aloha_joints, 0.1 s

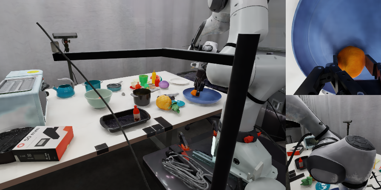R joints -38 29 4 -116 15 141 -107, 499 -300 29, 6 18 -98, -88 47 3, 55. Camera -338 570 485, 82 -44 -38, -48 -88 0
[-0.666, 0.506, 0.075, -2.026, 0.254, 2.459, -1.872, 0.62]

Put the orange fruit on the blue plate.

[-0.682, 0.504, 0.088, -2.038, 0.289, 2.493, -1.888, 0.82]
